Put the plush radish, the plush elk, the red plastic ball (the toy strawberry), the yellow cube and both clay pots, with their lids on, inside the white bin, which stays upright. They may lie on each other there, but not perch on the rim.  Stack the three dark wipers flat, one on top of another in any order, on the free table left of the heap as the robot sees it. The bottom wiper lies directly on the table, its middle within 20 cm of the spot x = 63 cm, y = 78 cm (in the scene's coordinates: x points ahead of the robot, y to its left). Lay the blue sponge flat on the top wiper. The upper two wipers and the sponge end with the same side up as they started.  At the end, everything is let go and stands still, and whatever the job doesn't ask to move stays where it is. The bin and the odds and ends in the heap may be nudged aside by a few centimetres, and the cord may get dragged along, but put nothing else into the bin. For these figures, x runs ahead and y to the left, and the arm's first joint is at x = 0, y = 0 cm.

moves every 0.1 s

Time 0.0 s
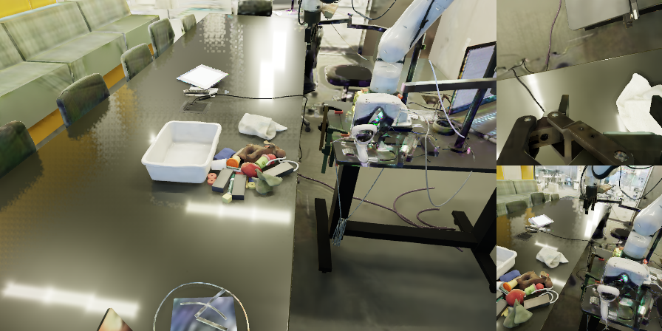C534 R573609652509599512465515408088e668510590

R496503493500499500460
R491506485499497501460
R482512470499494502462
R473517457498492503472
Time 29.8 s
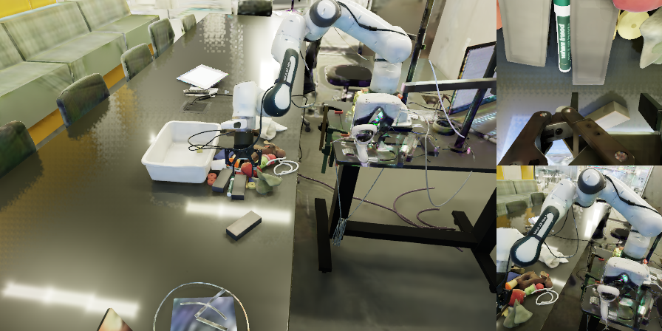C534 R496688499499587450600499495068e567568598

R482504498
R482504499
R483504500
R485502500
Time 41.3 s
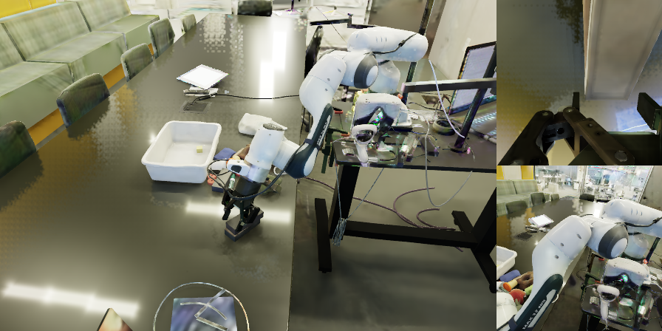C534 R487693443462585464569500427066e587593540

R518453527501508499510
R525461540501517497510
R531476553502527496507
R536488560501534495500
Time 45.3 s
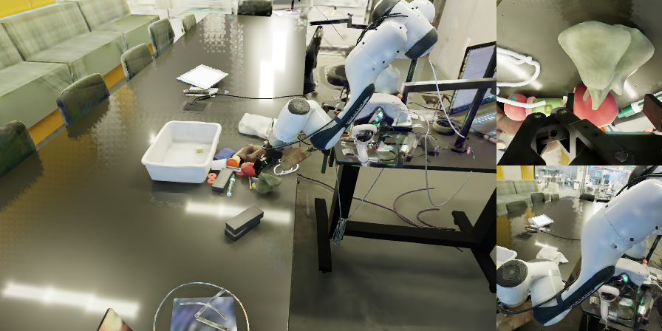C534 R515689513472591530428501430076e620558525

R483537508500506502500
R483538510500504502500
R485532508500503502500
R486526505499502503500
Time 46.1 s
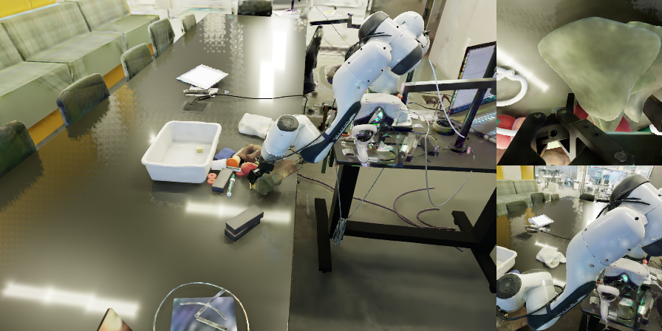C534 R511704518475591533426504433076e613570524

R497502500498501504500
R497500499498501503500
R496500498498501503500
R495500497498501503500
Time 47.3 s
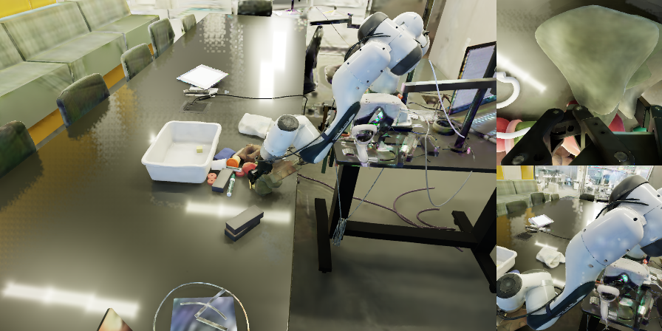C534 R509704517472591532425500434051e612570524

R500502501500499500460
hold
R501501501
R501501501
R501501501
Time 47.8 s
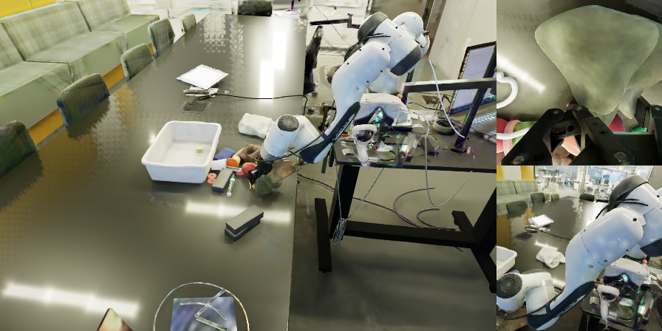C534 R509704517472591531425500434051e612570524

R502501501
R502501501
R502501501
R502501502
R502501502
R502501501
R502501502
R502501501
R502501501
R502501501
R502501501
R502501501
R502501501
R504493502
R506484503
R507468504501498499490
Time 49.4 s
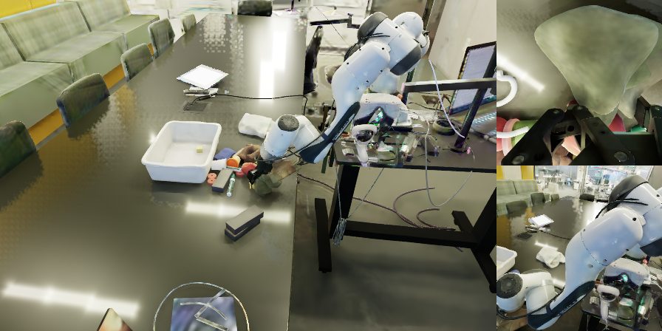C534 R508704517472591531426500433051e612569524

R509453505500496499490
R508431504500491499490
R507414503500486499490
R496411515500481498490
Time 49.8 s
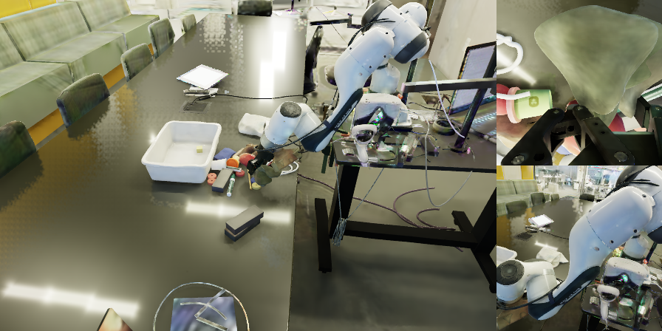C534 R506689517468590529433500426051e614559527

R486416527499478497490
R470439544499477496490
R457459555499477496490
R447477560499478496490
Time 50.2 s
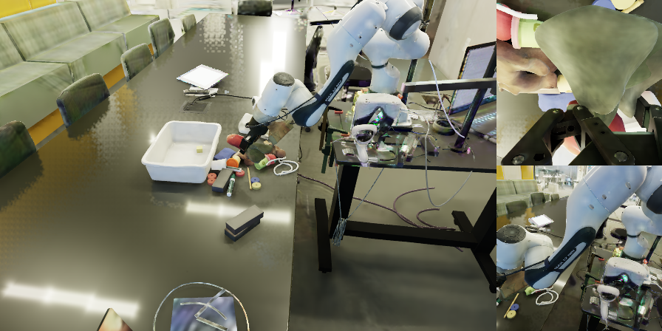C534 R495673529464591522451501413051e608546538

R442487558498479497490
R439491554498479497490
R437491549499478498490
R435490547499478498490
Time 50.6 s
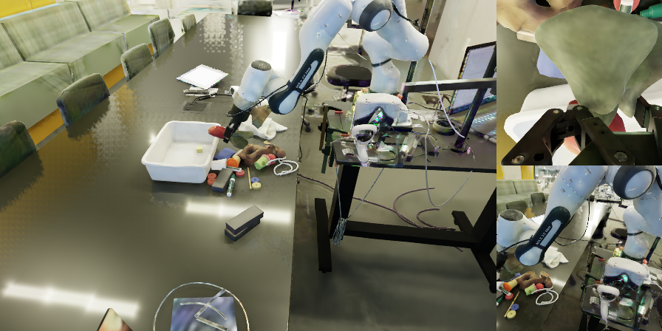C534 R476672548463592513470501405050e591545554

R433491547499478499490
R432493548500479499490
R431497550500479499490
R434508546501479498490
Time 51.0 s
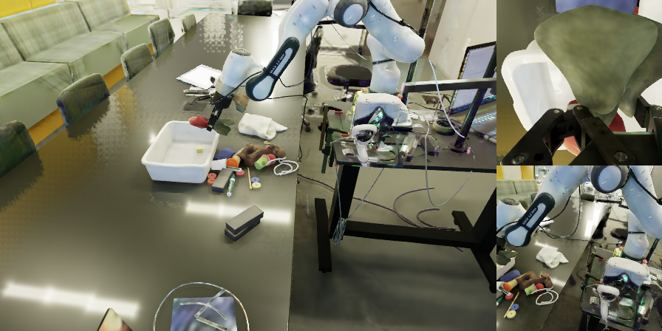C534 R456668564460592503490499401050e579549572

R437516542501478497490
R447529530501483497490
R455540519501488497490
R466552505502492497490
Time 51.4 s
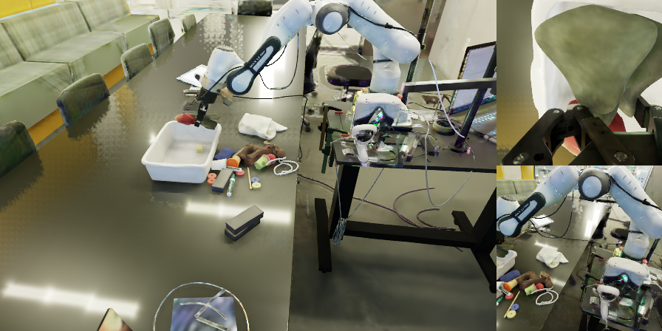C534 R441673577461592497504499400050e570561585

R474559495502495497490
R480560489502496498490
R483558489502496498490
R487549491502497498490
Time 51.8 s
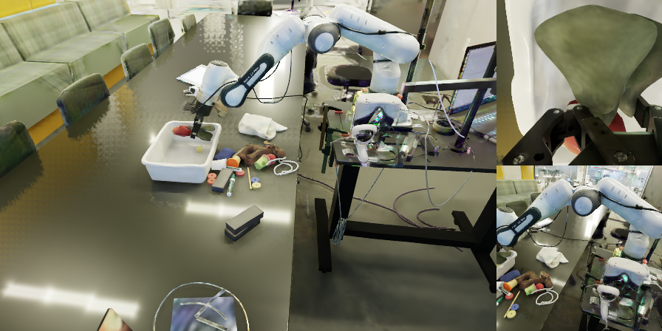C534 R436688576461592497506499400050e566578586

R491541493502497498490
R494534493502497498490
R497529492501498498490
R499521492501498498490
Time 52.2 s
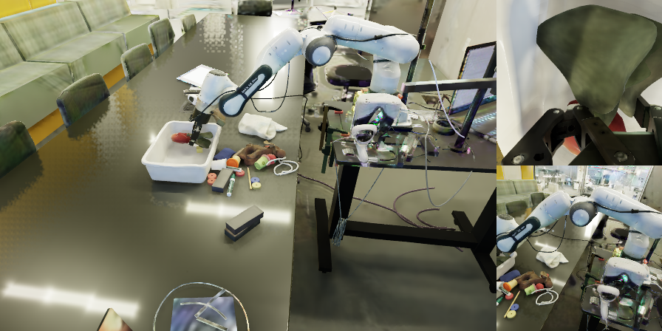C534 R434696577461592497506499400050e565589587

R501515491502498497490
R502510491502497497490
R504508492502497497490
R505508492502498497490
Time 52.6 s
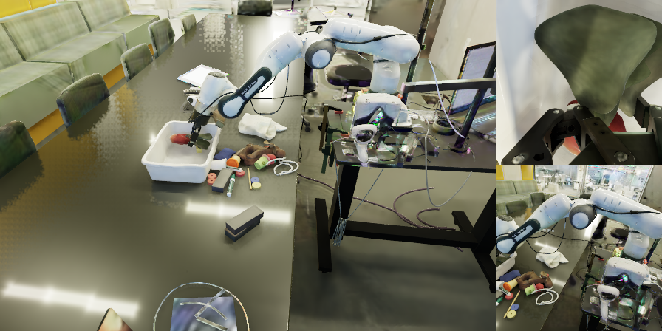C534 R433698577460592496506499400050e565592587

R506509492502498496490
R505508492502498497490
R503505493502498498490
R501503496
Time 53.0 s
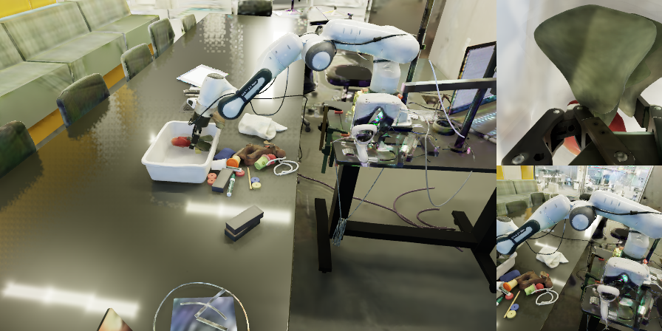C534 R434699575463593496507499400050e565594586

hold
R500500502
R500499503
R500499502
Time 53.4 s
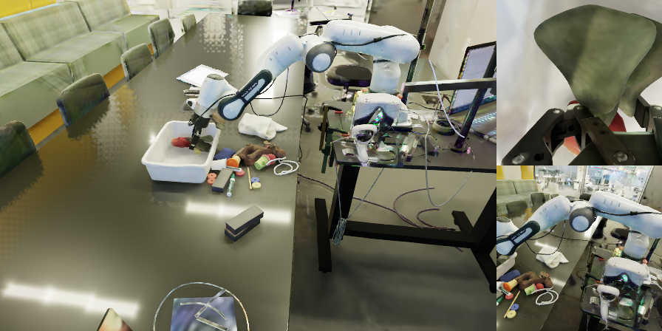C534 R434700575463593497508501400050e565595586

hold
hold
hold
hold
R501500499499500500514
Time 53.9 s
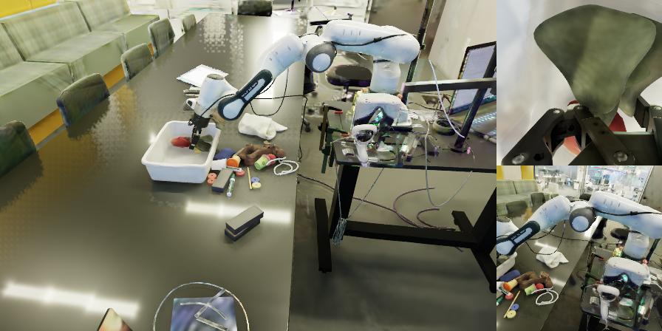C534 R434700575463593498508501400050e565595586

R501500499499500500514
R501500499499500500514
R501500499499500500508
hold
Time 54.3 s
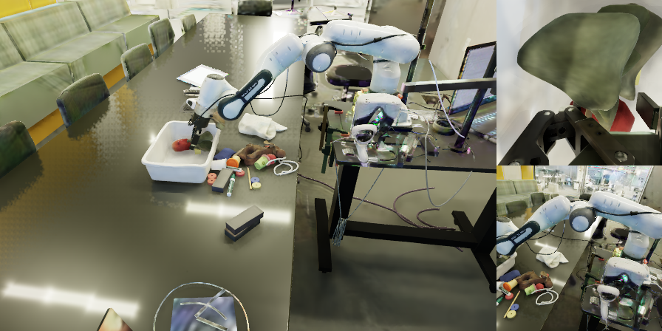C534 R434700575463593498508501400064e565595586

hold
hold
hold
hold
hold
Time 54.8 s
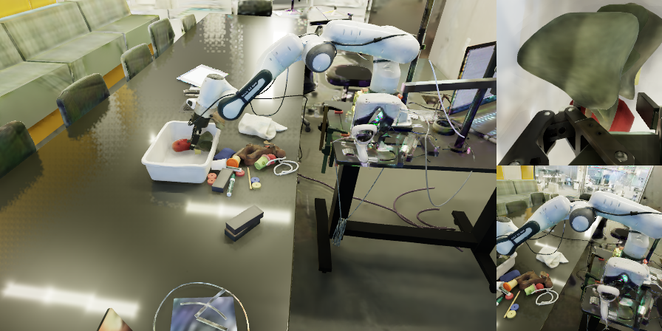C534 R434700575463593497508500400064e565594586

hold
R502491500
R503482501
R505465501
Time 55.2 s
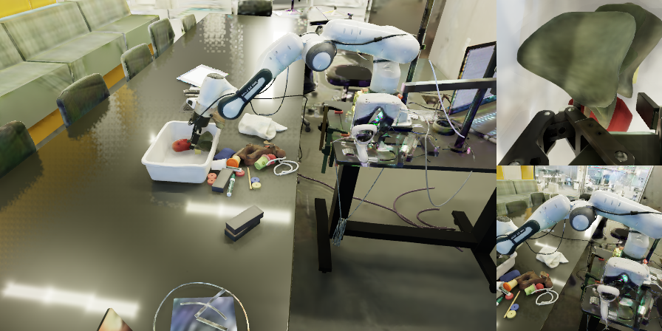C534 R434699574463593497508500400064e565593586

R508452501
R516437499
R524427496
R547439483502493495488
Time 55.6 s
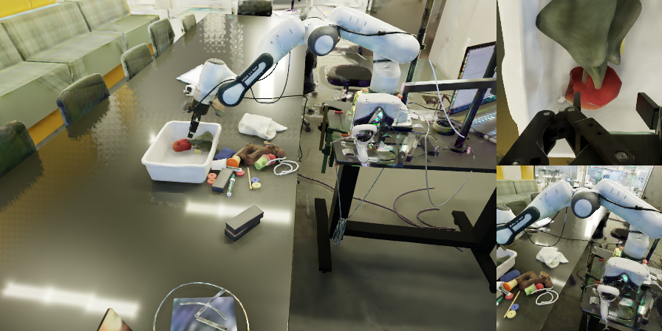C534 R435681574462592496509499400062e566576585

R567456471504485490488
R583479462506480488491
R591496459508477486500
R593504461508476486500
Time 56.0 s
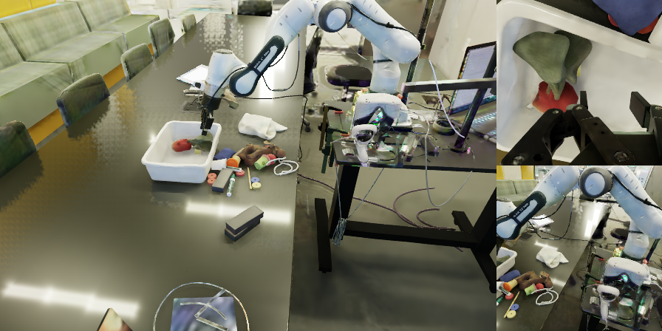C534 R454675561472596493528501404051e572557582

R591506463509476486500
R588505465508476487500
R584502466509477488500
R581501467508477488500
